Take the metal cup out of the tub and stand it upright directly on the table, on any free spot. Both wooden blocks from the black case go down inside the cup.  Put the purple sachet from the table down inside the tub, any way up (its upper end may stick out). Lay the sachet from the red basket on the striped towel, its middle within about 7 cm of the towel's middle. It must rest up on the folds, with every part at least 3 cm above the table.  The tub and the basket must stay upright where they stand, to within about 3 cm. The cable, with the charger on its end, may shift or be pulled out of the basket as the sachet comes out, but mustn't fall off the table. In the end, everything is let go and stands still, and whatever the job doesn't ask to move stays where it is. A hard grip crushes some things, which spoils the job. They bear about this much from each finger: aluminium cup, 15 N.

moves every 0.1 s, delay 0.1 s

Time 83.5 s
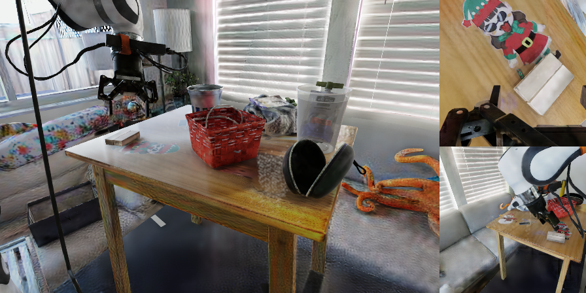C523 R441551414505582443408481465088e418447344

R501503517482522495500
R501503517482522495500
R501503517482522495500
R500503517481522495500
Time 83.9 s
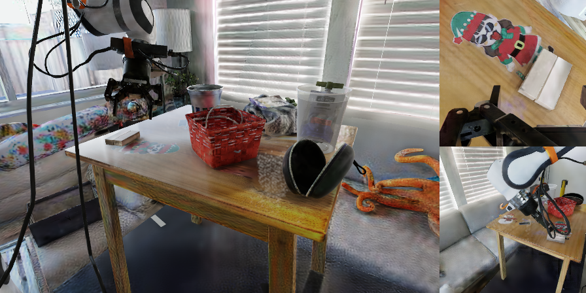C523 R442552416498573431402485488088e425455356

R498504517481523496500
R496505518482523496500
R496505518483523496500
R496504516487517498500
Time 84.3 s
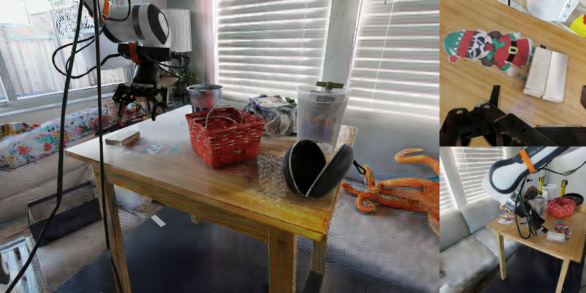C523 R443554418487562422401493511088e429464366

R496503516487517498500
R496502515486517498500
R495501514488515499500
R496502513492510501500
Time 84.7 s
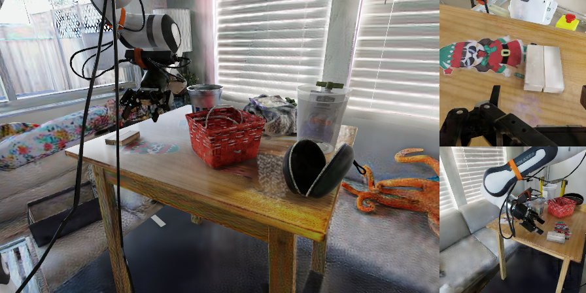C523 R443555420478554419404500527088e433472373

R496501511495506502500
R495498508496504502500
R494496507497503502500
R494496506497502503500
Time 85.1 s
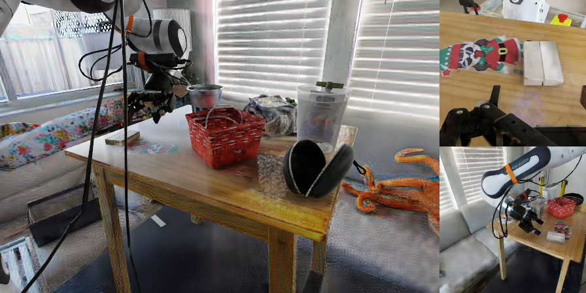C523 R444556421475552418405502530088e434476375

R494497505497502503500
R496499505498502502500
R498501504
R500500503
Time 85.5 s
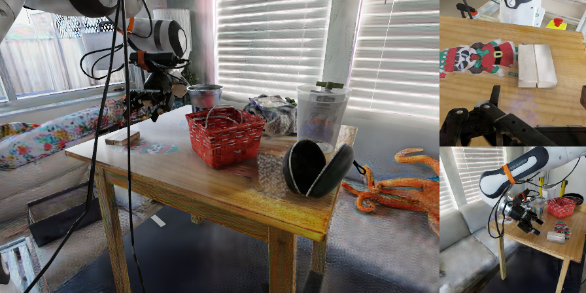C523 R442555422473550418405501532088e434478377

hold
hold
hold
hold
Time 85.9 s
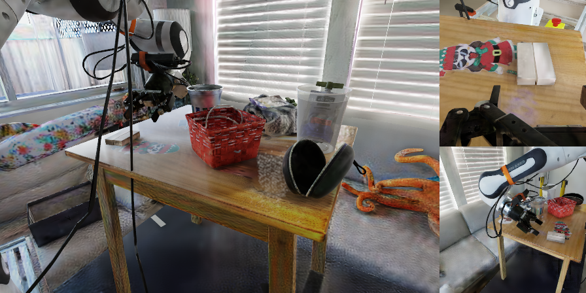C523 R442555423472550418405500532088e434479377

hold
hold
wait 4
R496504491500500500482
R493507485500500500482
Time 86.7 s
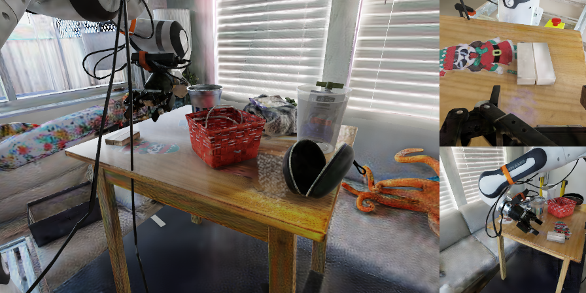C523 R442555423472550418405500532085e434479377

R493507483500501500485
R493508482501501500495
R494508483
R495507483
